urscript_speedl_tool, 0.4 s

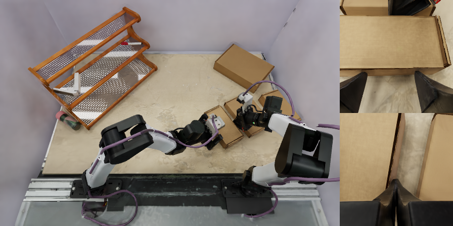R 302 822 405, -57 66 49, 76 18 63, 0. L 205 821 353, 82 36 44, 48 0 -88, 77. Camera 861, 0 88 48, 100 -1 0

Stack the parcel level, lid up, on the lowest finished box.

speedl(in_tool([0.022, 0.016, -0.022, 0.00, 0.00, 0.00]), a=5) # right
rq_move(255) # right
speedl(in_tool([0.028, -0.003, 0.012, 0.00, 0.00, 0.00]), a=5) # left
rq_move(32) # left
